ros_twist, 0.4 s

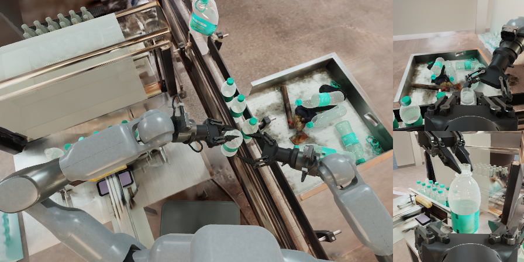R 392 -136 389, 34 85 -40, 93 -37 0, 89. L 404 -97 482, 19 -85 -49, -98 -22 0, 26. Camera 116 27 1228, 37 1 -93, 2 -100 0

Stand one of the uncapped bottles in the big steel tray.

right_twist: {linear: {x: 0.005, y: 0.010, z: 0.000}, angular: {x: 0.00, y: 0.00, z: -0.01}}
right_gripper: {position: 0.089}
left_twist: {linear: {x: 0.001, y: 0.000, z: -0.001}, angular: {x: 0.00, y: 0.00, z: 0.00}}
left_gripper: {position: 0.000}
